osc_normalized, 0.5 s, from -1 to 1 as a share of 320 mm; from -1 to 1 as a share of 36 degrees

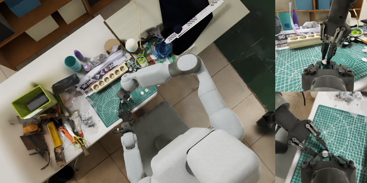R 450 74 26, -10 30 -95, 95 31 0, 21. L 444 77 16, 83 -36 -42, -40 -92 0, 32. Camera 261 85 1481, 12 -9 -99, -59 -81 0

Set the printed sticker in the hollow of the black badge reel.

[0.004, -0.004, -0.001, -0.001, -0.004, -0.002, 0.20, 0.000, 0.000, 0.000, 0.000, 0.000, 0.000, 0.37]
